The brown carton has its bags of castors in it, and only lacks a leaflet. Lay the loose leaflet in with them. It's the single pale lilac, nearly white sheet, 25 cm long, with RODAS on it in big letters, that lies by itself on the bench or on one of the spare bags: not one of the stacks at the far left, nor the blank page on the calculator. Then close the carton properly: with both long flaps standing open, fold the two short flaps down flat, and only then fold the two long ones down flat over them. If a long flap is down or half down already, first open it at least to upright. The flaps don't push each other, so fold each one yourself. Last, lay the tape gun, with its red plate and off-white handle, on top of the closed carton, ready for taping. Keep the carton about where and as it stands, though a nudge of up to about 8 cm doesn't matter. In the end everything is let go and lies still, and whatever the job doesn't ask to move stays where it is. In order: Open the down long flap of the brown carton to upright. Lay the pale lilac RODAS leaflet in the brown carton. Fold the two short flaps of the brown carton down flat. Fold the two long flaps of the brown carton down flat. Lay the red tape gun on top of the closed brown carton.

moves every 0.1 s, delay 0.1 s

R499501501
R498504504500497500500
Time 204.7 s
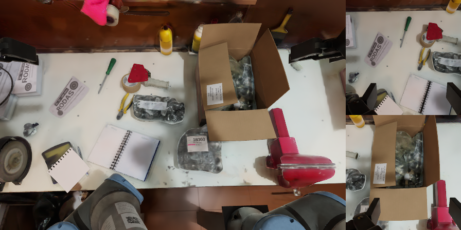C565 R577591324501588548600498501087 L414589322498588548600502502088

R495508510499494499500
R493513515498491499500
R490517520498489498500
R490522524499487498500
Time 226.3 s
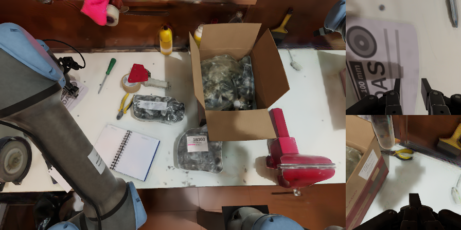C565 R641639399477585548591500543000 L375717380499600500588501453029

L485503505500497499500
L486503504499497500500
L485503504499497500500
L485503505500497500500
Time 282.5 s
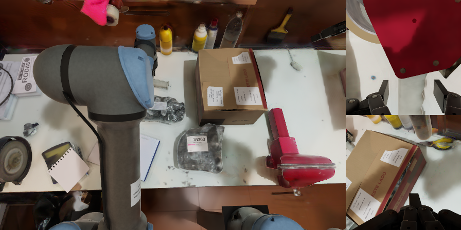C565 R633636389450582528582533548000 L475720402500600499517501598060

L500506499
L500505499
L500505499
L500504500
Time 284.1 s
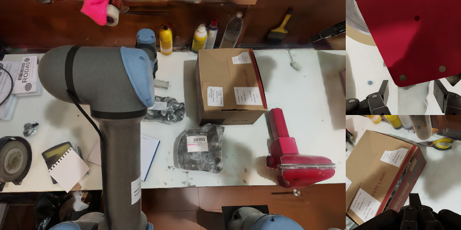C565 R633636389450582528582533548000 L475724402500600499517501598060

hold
hold
hold
hold
L500500500500500500460
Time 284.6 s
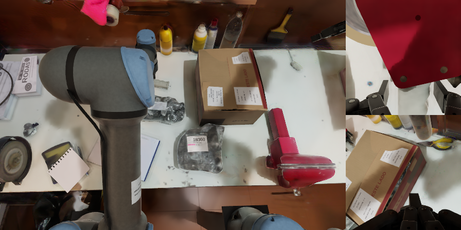C565 R633636389450582528582533548000 L475724402500600499517501598060

L500500500500500500460
L500500500500500500460
L500500499500500501460
L500500499500500501460
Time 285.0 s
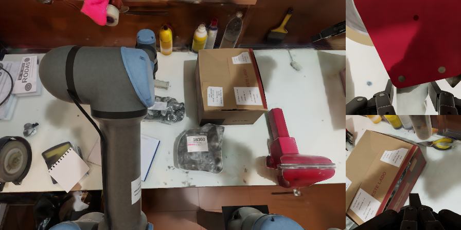C565 R633636389450582528582533548000 L475724402500600499517501598048

L500500499500500501460
L500498499
L500495499
L500490499
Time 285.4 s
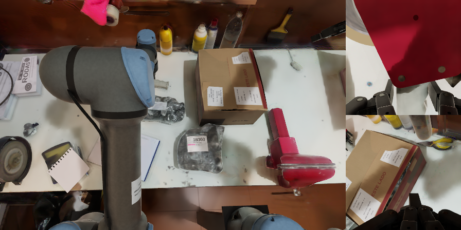C565 R633636389450582528582533548000 L475724402499600499517501598048

L501485501
L501482502
L501483502
L501482503
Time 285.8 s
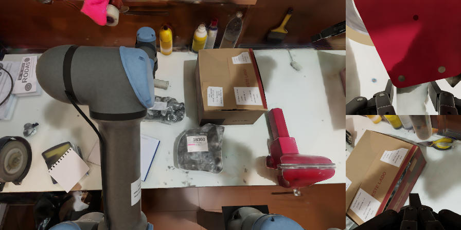C565 R633636389450582528582533548000 L475720401499600499517501598048

L501483502
L501487502
L501491503
L501495502
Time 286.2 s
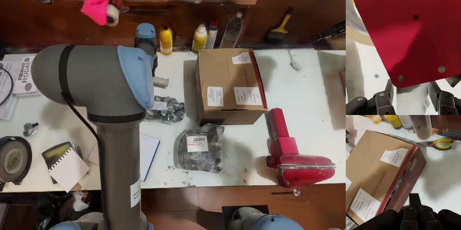C565 R633636389450582528582533548000 L475717401499600499517502598048

L501495502
L501496502
L500496502
L500497502
L500498501
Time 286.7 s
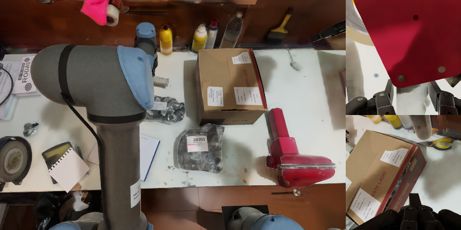C565 R633636389450582528582533548000 L475716402499600499517501598048

hold
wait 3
L510487499500505500490
L534453496500517500490
L563413487500531500490
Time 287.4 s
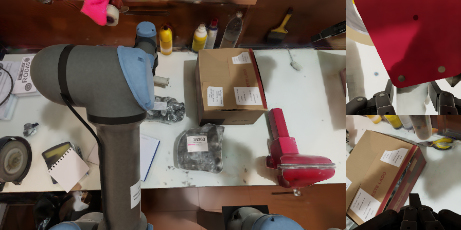C565 R633636389450582528582533548000 L479711401499600499524501597048

L579387476500539499490
L574390466500538500490
L552421471500528500490
L524463484500514500490
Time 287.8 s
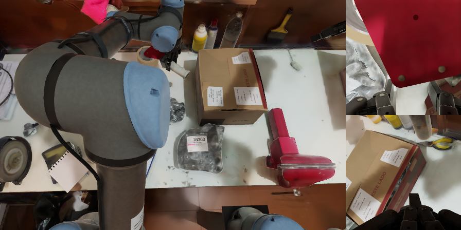C565 R633636389450582528582533548000 L506671390499600500566501575048

L505492496500503500490
hold
hold
hold
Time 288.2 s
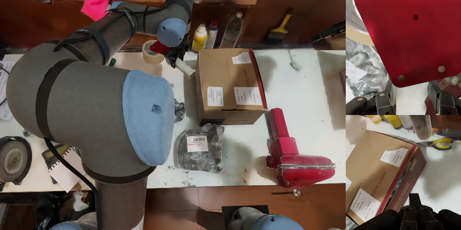C565 R633636389450582528582533548000 L507670390499600500567501574048

hold
L508501500500504500490
L531501501500512500490
L563502500500524500490
L590506495499535500490
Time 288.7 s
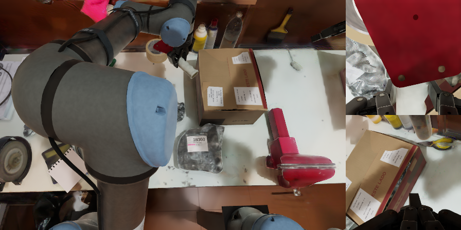C565 R633636389450582528582533548000 L516670390499600500576500565048

L606508487499541500490
L610510479499542500490
L604510472499539500490
L585510472499533500490
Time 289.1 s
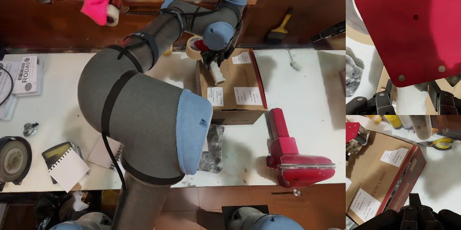C565 R633636389450582528582533548000 L555672383499600500598501518048

L555508479500522500490
L525505490500510500490
L506503497
L501503500
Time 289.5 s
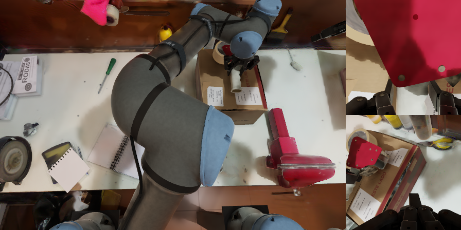C565 R633636389450582528582533548000 L569673377500600500600500499048

L500503500
L500503500
L500503500
L500502500
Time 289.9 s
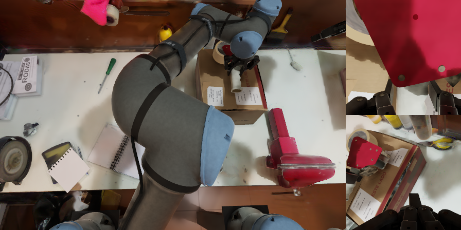C565 R633636389450582528582533548000 L569674377500600500600500499048

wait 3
L500503500
L500505500
L500508500
L500510499
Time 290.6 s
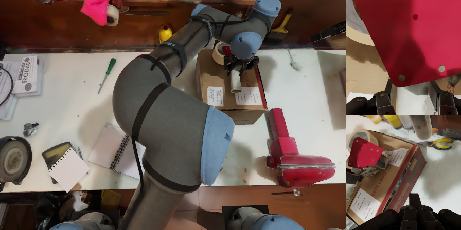C565 R633636389450582528582533548000 L569675377500600500600500499048

L500510499
L500509499
L500507499
L500506499
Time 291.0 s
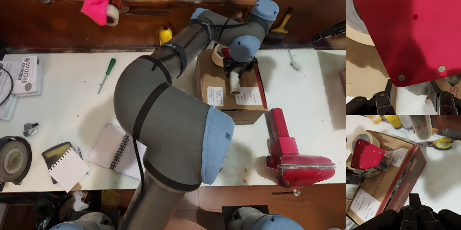C565 R633636389450582528582533548000 L569678377500600500600500499048

L500506500
L500506500
L500506499
L500505499
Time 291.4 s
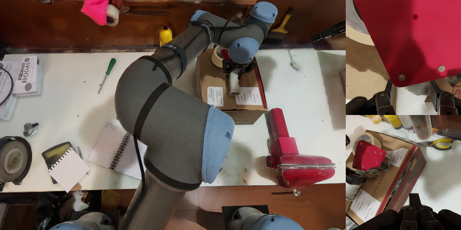C565 R633636389450582528582533548000 L569680377500600500600500499048

L500506499
L500506500
L500504499
L500502499
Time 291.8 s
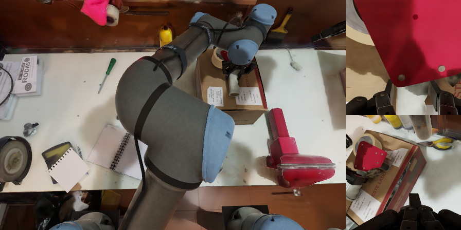C565 R633636389450582528582533548000 L569681377500600500600500499048

L500501499500500500514
L500501499500500500513
L500501499500500500513
L500501499499500500508
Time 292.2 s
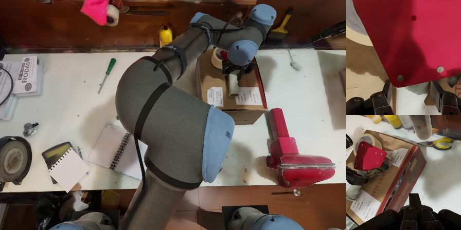C565 R633636389450582528582533548000 L569681377500600500600500499061

hold
hold
L499497500
L499494500
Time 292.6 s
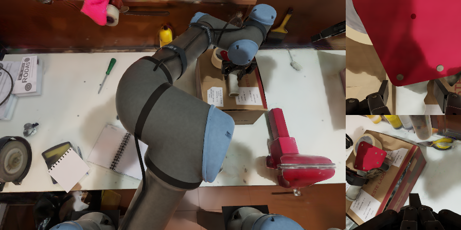C565 R633636389450582528582533548000 L569681377500600500600500499061

L499489500
L500483501
L500480502
L500480501
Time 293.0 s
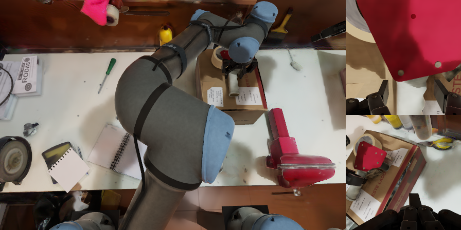C565 R633636389450582528582533548000 L569678377499600499600501499061

L500481501
L500481501
L500481501
L500480501
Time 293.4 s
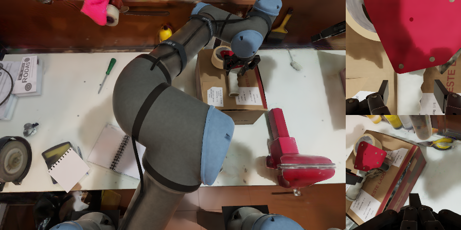C565 R633636389450582528582533548000 L569672377499600499600501499061

L500481501
L500481501
L499481501501500499527
L499480501501500499527
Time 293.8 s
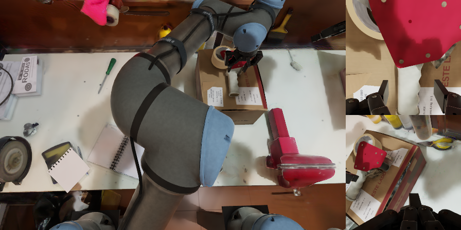C565 R633636389450582528582533548000 L569667377500600499600500499062

L499480501501500500526
L500482501500499500514
L500481501
L500481500
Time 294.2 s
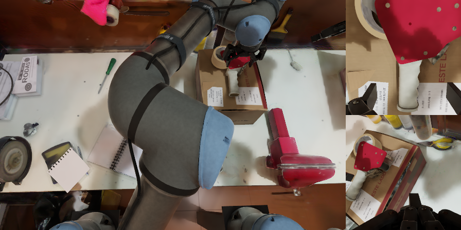C565 R633636389450582528582533548000 L569661377500600500600500500088

L500480500
L500481500
L500481501
L500481500
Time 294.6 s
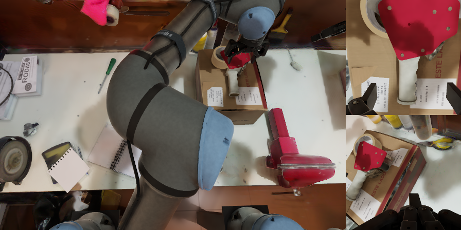C565 R633636389450582528582533548000 L569655377500600500600500500088

L500480500
L500481500
L500486501
L500492501
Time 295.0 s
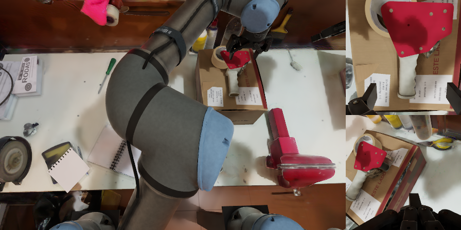C565 R633636389450582528582533548000 L569650377500600500600500500088

L499497500
L499497500
L499498500
hold
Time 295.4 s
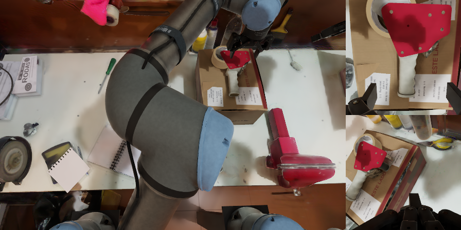C565 R633636389450582528582533548000 L569649377500600500600500500088

hold
hold
hold
hold
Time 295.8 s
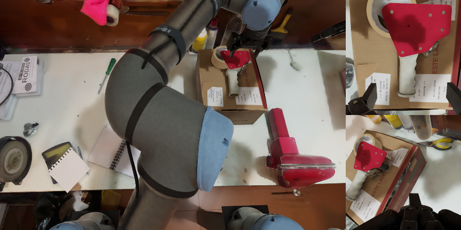C565 R633636389450582528582533548000 L568649377500600500600500500088

hold
hold
hold
hold
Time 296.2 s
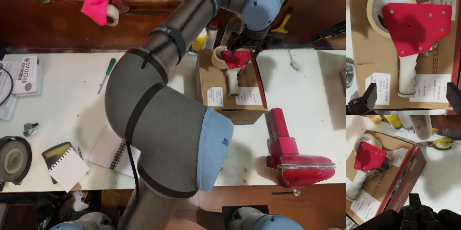C565 R633636389450582528582533548000 L568649377500600500600500500088

hold
hold
hold
hold
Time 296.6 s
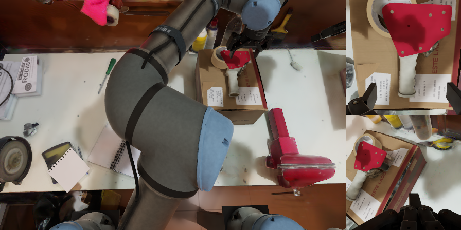C565 R633636389450582528582533548000 L568649377500600500600500500088

done
